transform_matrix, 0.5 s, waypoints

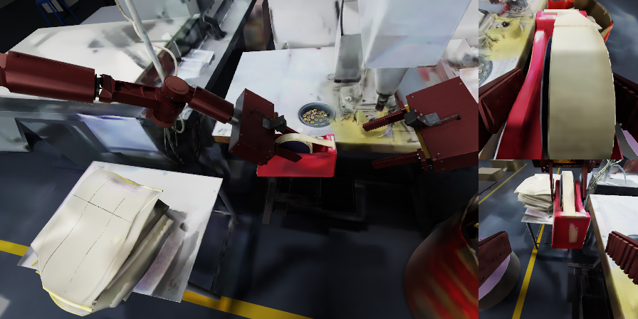R 676 -120 156, -10 88 -47, 99 11 1, 91. L 681 47 125, 11 -75 -65, -99 -15 1, 63. Base. Head 17 55. Camera 328 11 567, 53 29 -79, 24 -95 -19
right matrix: -0.060 0.994 -0.097 0.676 0.470 0.113 0.875 -0.120 0.881 0.007 -0.474 0.156; gripper: 0.091
left matrix: 0.101 -0.989 0.107 0.681 -0.643 -0.147 -0.751 0.047 0.759 0.007 -0.651 0.125; gripper: 0.063
base: 0.000 0.000 0.000
head: 0.295 0.960

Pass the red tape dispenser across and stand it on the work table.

right matrix: -0.185 0.978 -0.098 0.670 0.783 0.207 0.586 -0.239 0.593 0.032 -0.804 0.159
left matrix: 0.375 -0.823 0.426 0.789 -0.533 -0.567 -0.628 0.083 0.758 0.009 -0.652 0.138; gripper: 0.022
